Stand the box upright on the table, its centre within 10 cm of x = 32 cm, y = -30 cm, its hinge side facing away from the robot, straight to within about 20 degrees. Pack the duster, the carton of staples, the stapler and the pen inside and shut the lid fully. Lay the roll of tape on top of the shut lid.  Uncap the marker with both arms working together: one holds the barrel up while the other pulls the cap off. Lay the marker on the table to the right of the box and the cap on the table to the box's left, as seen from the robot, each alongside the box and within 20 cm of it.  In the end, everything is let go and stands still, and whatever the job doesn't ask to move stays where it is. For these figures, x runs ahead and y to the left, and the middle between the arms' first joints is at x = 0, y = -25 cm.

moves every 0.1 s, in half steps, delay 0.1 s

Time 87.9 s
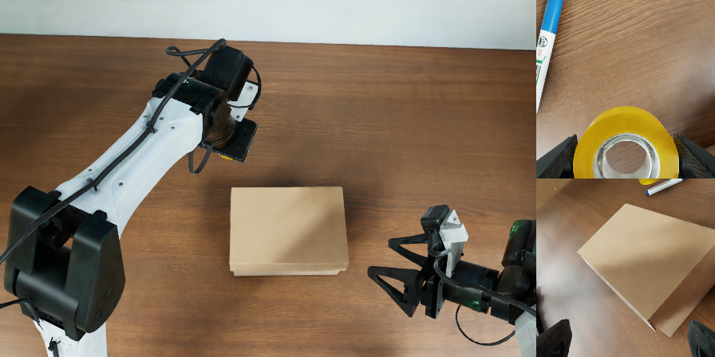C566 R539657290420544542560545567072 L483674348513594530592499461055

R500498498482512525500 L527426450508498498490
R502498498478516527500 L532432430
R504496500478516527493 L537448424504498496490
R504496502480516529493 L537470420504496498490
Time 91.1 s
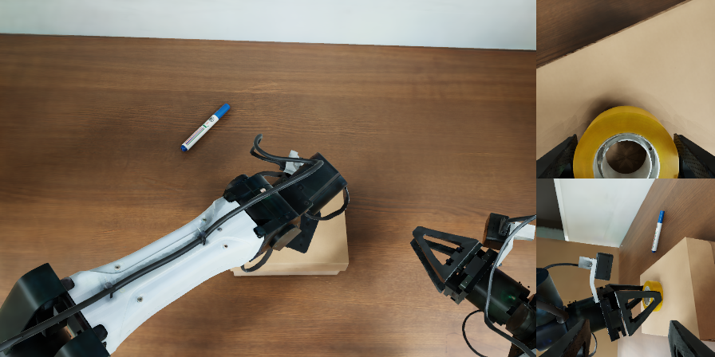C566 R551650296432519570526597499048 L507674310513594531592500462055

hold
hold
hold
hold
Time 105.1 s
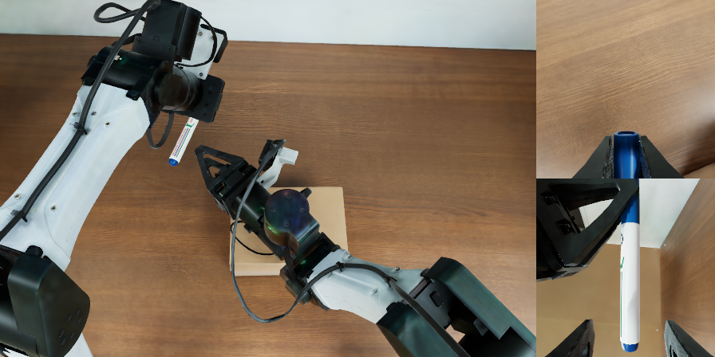C566 R472651330431501572507600505042 L473651356519585550593500464015

R472504528
R475508524
R483510517
R487510515
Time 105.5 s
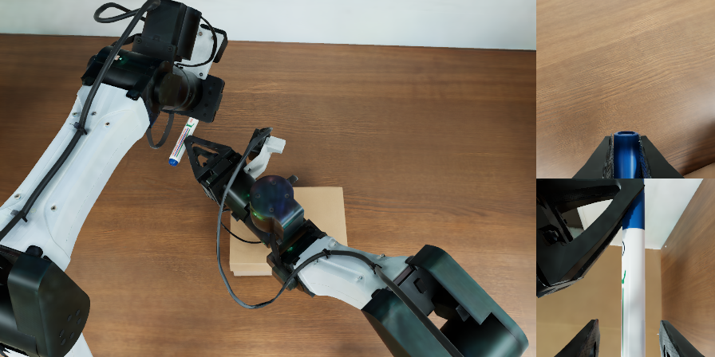C566 R468651334431501572507600505037 L473651356519585550593500464015

R487510513
R487508513
R487508511
R491508509
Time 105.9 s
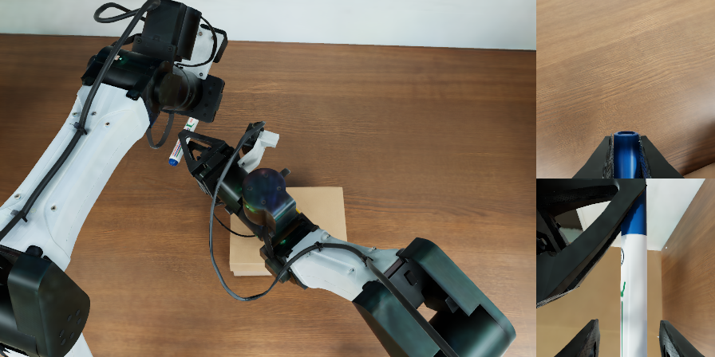C566 R466651336431501572507600505037 L473651356519585550593500464015

R494508504
R498506502500498498500
R498504500
R500506500
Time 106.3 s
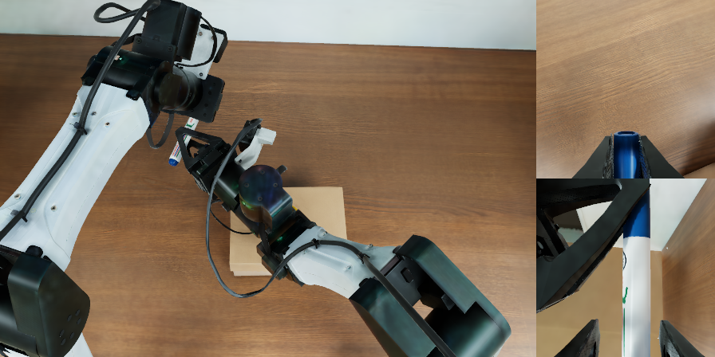C566 R465650338431501572507600505037 L473651356519585550593500464015

R500504500
R500504500
R500504500
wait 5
R500502500500500500463
R498502500500500500463
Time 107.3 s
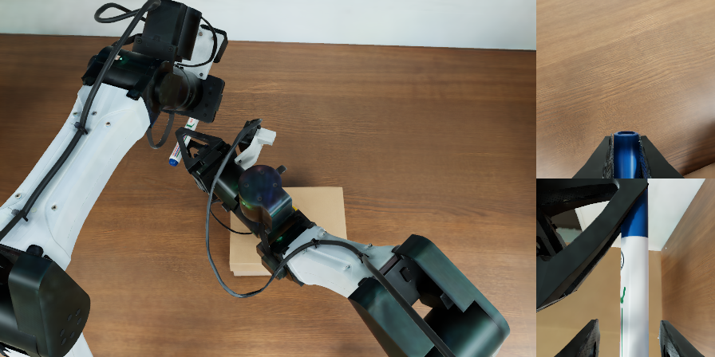C566 R465651338431502572507600505037 L473651357519585549593500464015

R498498498500500500486
R500496500502500500486
R500496500502500500486
R503502492500500498490 L509498521
R505506482 L517498541
R503506478 L522496557
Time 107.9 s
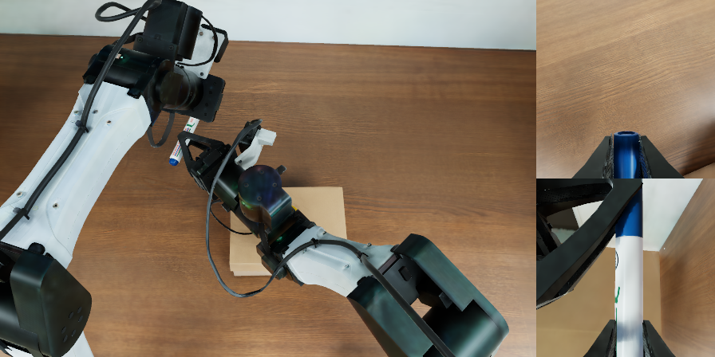C566 R465652338432502573507600503016 L474651357519585548593500463015

R490504469 L516494563
R480500461502490496490 L505488556508492500490
R467498452504484496490 L496484560512488499490
R458496442506480496490 L492482565512486501490
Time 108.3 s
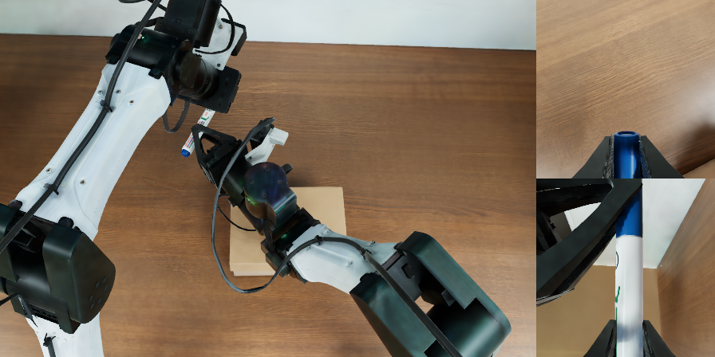C566 R470653342439503579506600501016 L480653360523588543591497458015

R452496439506478496490 L490482569514486501490
R463496448504480498490 L489488547508488500490
R490496473502492498490 L496486528504494498490
R501498484 L496482524502494498490
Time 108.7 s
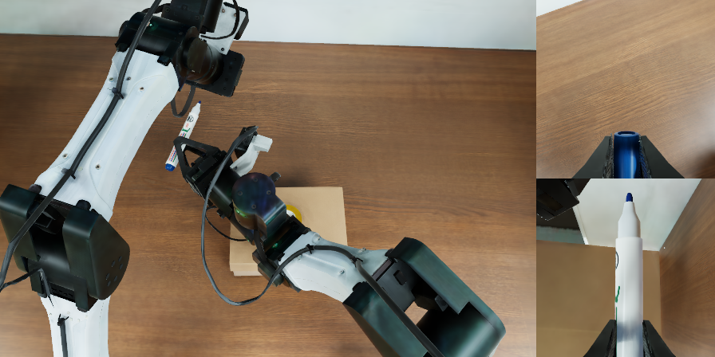C566 R463652336432502573507600504016 L480652369520585548592500461015

R501498482 L495484522502494500490
R499498482 L495486522502494500490
R499498482 L495490518
R503498484 L493490512
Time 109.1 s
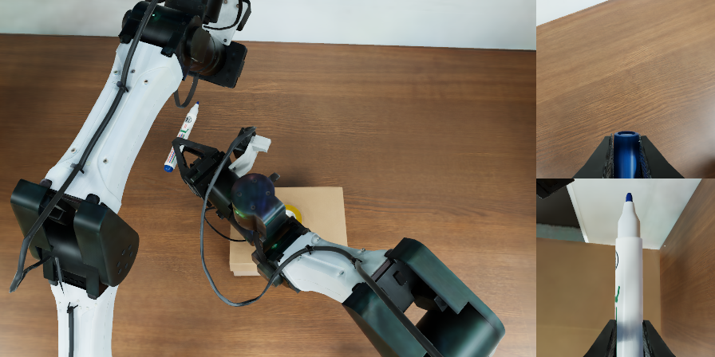C566 R462652335431502573508600505016 L481651372520585548592500461015

R505496486 L492490506
R505498488 L492490504
R505498488 L490490505
R503494488 L492492504
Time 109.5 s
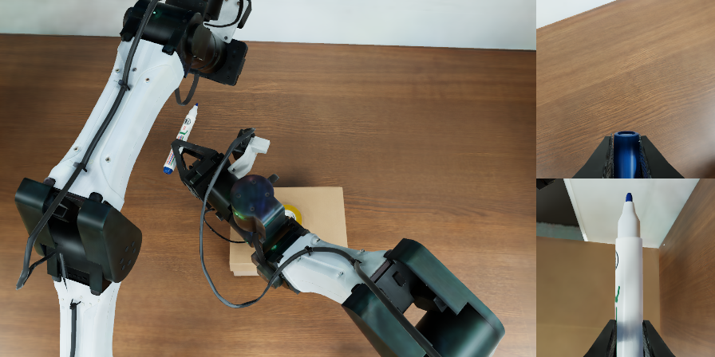C566 R462653334431502572508600504016 L481651373520585549592500462015

R503492492 L492496504
R504492496 L492498504
L494500502
L494500502
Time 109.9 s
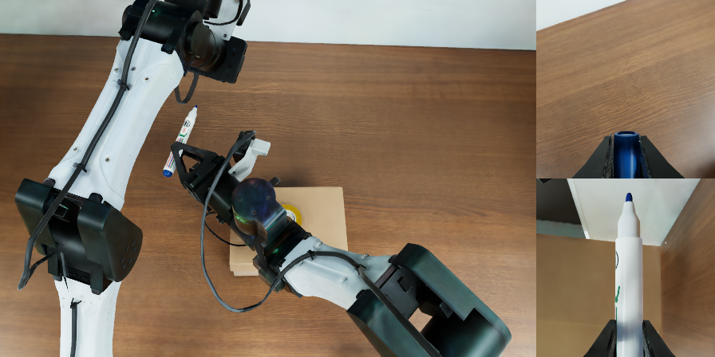C566 R462651333431502572508600505016 L481650373519585549593500463015

hold
hold
hold
hold
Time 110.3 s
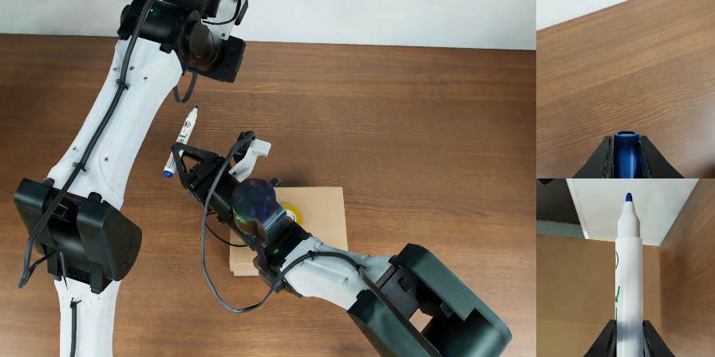C566 R463652333431502572508600505016 L480650373519585549593500464015

hold
R525500484
R548500465
R548494467500500500490
R554490473500498494490
R565496476497498486490
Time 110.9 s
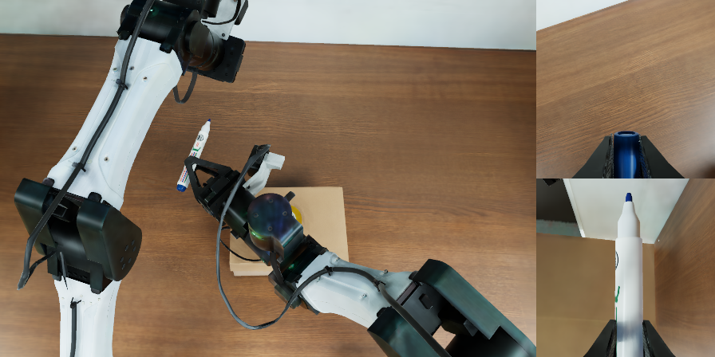C566 R468653327431504572510599503015 L480650373519585549593500464015

R581504477497498478490
R557498484499496486490
R553498485499492480490
R561508482494490470490
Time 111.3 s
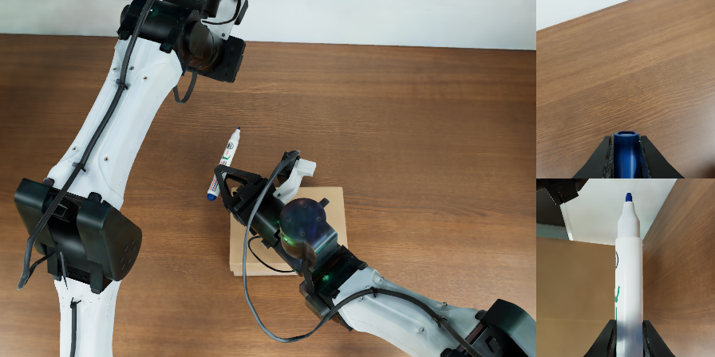C566 R480652323433514573520598499015 L480650373519585549593500464015

R557502484498490474490
R554470493507488478490 L492506470500496500490
R554464495504486474490 L484512443500492498490
R544460499507488480490 L480508431498492500490
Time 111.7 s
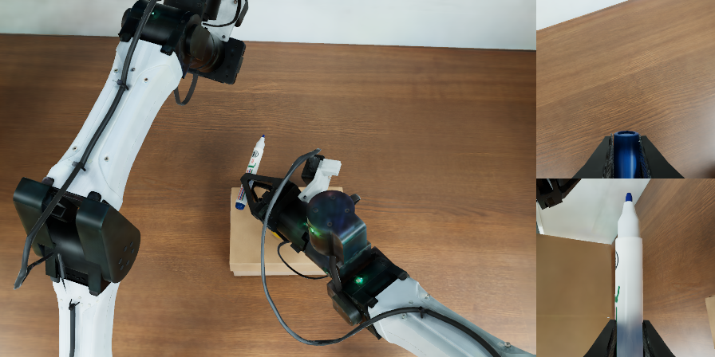C566 R492654320435531570537593494015 L480653372519585549593500464015

R544448501511486481490 L479488425502490498490
R552462497506486474490 L481486425506488498490
R548472497504488476490 L484494431504488498490
R548466499508486475490 L483506427502486498490
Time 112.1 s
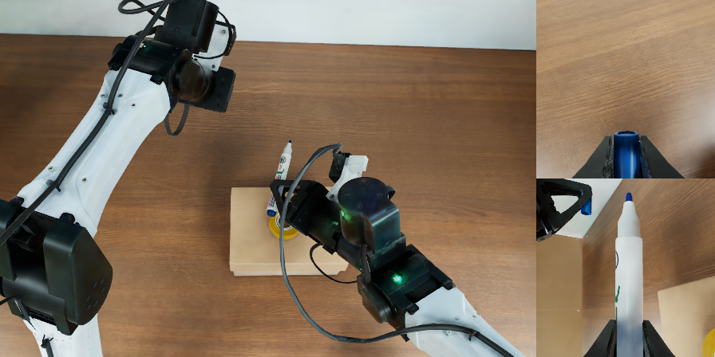C566 R503653317439544566552585492015 L475657362516586548595500469015

R558470496506486472490 L487514421502486498490
R550472499506488476490 L491510426500490500490
R550468501508486475490 L491506424502488498490
R558474498504486470490 L489510423504488498490
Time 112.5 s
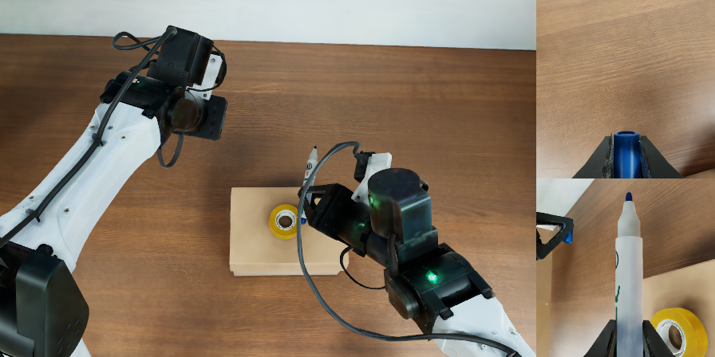C566 R513654314445556562566575491015 L472661352512587548597500476015

R550476501504488476490 L490510429502488498490
R552476505508488473490 L490512429502488500490
R560486502506488468490 L487518425502486500490
R552488505506490472490 L488516429502488500490
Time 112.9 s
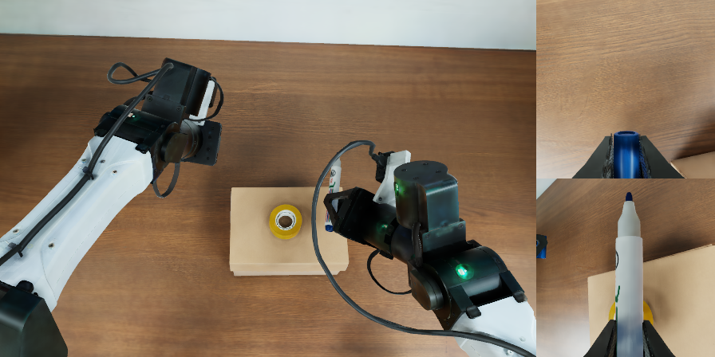C566 R524655311453567557578562491015 L469665342509587548598500482015

R555496511504490470490 L486516429502488498490
R561508508500492466490 L483518425504486498490
R555510513500494470490 L488518431502488498490
R555524513498494466490 L488520431502488498490
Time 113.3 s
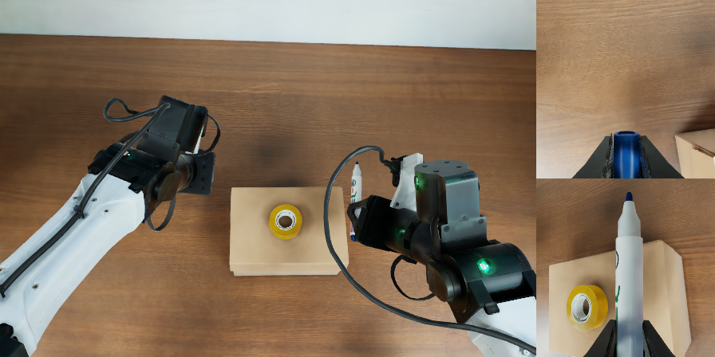C566 R532657308462576553587549493015 L467669331506588547599500488015

R561538510496494462490 L486526429502488500490
R555536511494496466490 L486526433502488500490
R553552507492496466490 L488530441502490500490
R552568501488496465490 L488538443502488498490
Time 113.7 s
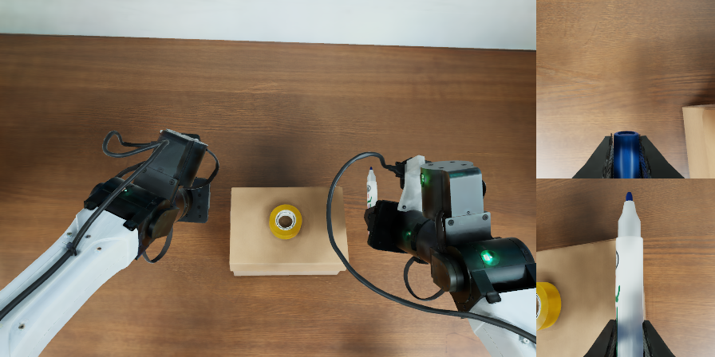C566 R540662308473582551594533496015 L464673322503588547600500494015

R552576497486496467490 L488542441502490500490
R548584497488496467490 L491552448500492502490
R542586497490496469490 L493560456498494502490
R540596492486496469490 L491572456494494504490
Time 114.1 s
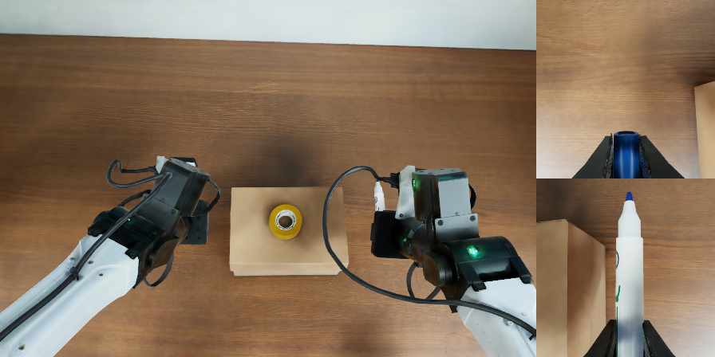C566 R546673307486588546599517499015 L463681315502588547600499498015

R530576492489496477490 L494562460494496504490
R522576495491498483490 L496562464494496504490
R514574497493498488490 L498558472
R512578493491500491490 L496558472
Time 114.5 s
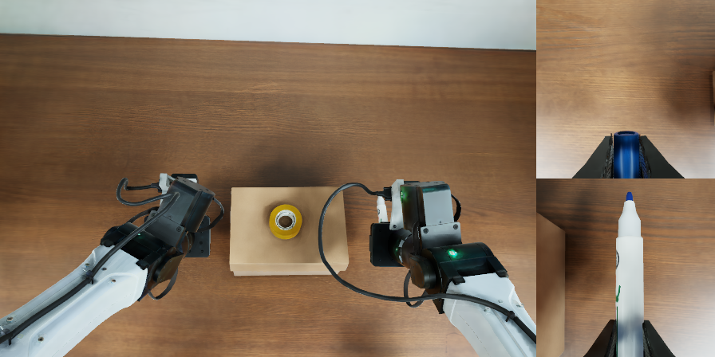C566 R550683306494590544600506500015 L463688312500589546600500500015

R507570490490500493490 L494552472
R504556494492500495490 L494544472
R500546498496500496490 L501536482500500502490
R498540500 L505532486
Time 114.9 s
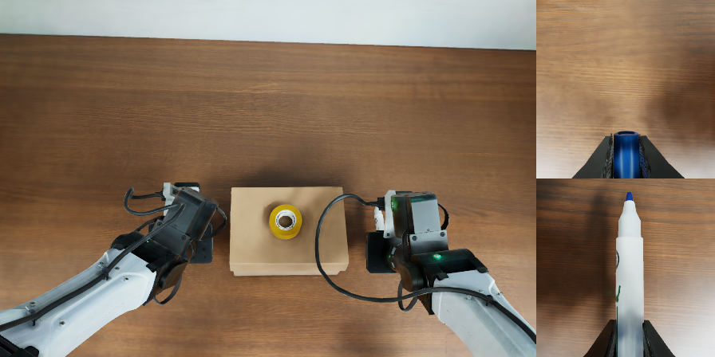C566 R551693305498591542600502501015 L463695311500589545600500501015

R498536500498502498490 L505528490502502502490
R498534500 L503526488
R500532498498502500490 L503524488500502502490
R500532498 L503524486500502502490
